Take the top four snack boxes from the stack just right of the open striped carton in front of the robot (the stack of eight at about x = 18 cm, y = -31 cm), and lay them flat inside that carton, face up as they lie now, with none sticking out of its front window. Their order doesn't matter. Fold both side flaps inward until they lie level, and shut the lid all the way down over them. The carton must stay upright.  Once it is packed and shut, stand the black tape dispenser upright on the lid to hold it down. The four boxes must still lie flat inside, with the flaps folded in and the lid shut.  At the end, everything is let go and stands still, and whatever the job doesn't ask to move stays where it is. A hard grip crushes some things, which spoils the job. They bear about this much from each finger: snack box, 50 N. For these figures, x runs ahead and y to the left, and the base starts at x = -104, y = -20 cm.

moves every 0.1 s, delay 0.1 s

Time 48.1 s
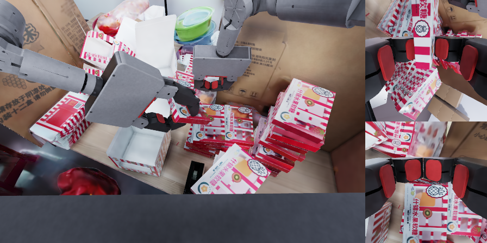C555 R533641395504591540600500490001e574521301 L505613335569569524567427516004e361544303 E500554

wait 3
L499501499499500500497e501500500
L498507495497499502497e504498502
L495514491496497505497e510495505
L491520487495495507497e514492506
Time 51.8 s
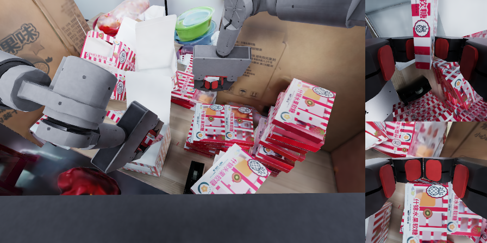C555 R533641395504591540600500490001e574521301 L468648335507587549562458566004e402534310 E500554

L505512499
L504513500500500499497
L503513502500499498497e499514503
L502513503500498498497
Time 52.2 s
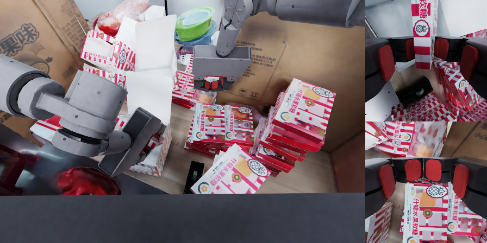C555 R533641395504591540600500490001e574521301 L470653335508587549561457566004e404538311 E500554

L502510502
L502509505499496497497
L503509509499493495497
L503509510499492494497
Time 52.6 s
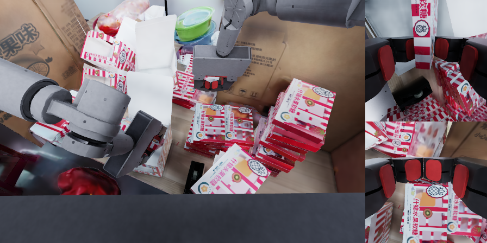C555 R533641395504591540600500490001e574521301 L471658336509587548556456570004e403542312 E500554

L502506506500495496497
L502506507500495496497
L503508509499493495497
L504509510499492494497
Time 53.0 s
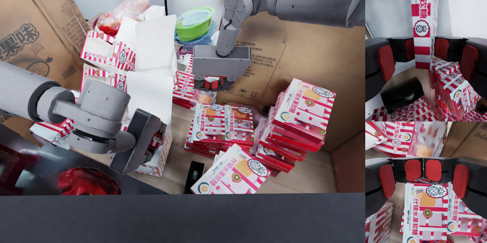C555 R533641395504591540600500490001e574521301 L472661340511587549547453575004e401546313 E500554

L502506507500494496497
L502506507500494496497
L503508509499493495497e495515501
L504509510499493495497e494516501
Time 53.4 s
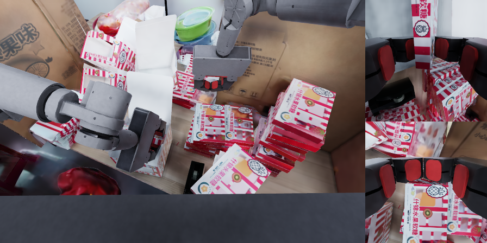C555 R533641395504591540600500490001e574521301 L474664343512586549535450579004e400550313 E500554

L501507506499495497497
L500507504500497498497
L500510504500498498497
L500512504500498498497
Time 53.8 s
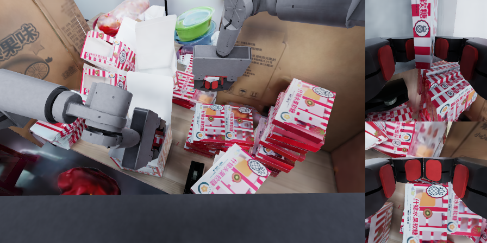C555 R533641395504591540600500490001e574521301 L474668346512586549528450582004e399555313 E500554

L500511504
L500506503
L500505501
L499507501501500500497
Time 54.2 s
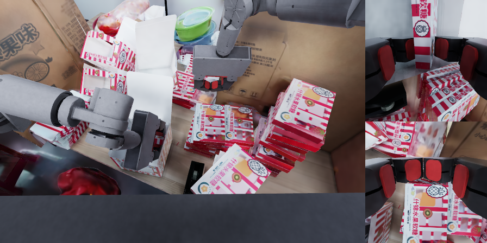C555 R533641395504591540600500490001e574521301 L474672347512586549526449582004e398557313 E500554

L499508501
L500507501
L500506502
L500505501
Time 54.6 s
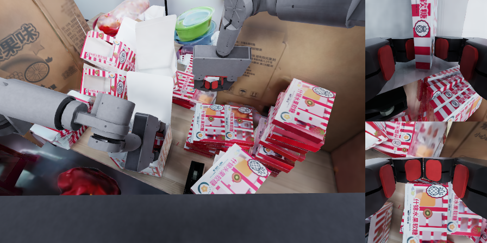C555 R533641395504591540600500490001e574521301 L474675348513586550525449582004e398559313 E500554

L499505501
L499505501
L500502501
L500502501501500499497
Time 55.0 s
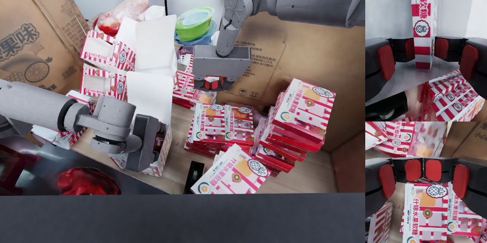C555 R533641395504591540600500490001e574521301 L474677348513586550526449582004e398561313 E500554

L500503501
L499504500
L499503500
L500503501
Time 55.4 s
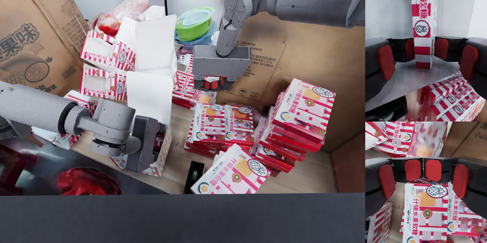C555 R533641395504591540600500490001e574521301 L473678349513585551525448582004e398562313 E500554

L500503501
L500503501
L500503501
L500503501
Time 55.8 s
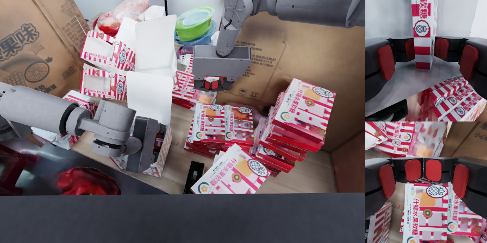C555 R533641395504591540600500490001e574521301 L474680349513585551525448582004e398563313 E500554

L499504500
L500503500e500507499
Le500506499
hold
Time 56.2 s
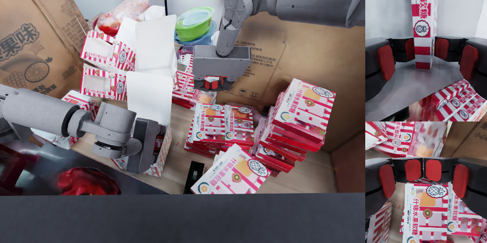C555 R533641395504591540600500490001e574521301 L474682348514586550525448582004e398564313 E500554

hold
hold
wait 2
R501505499499501500499 L499501497497500501540
R502511497498501500499 L498503493493500502540
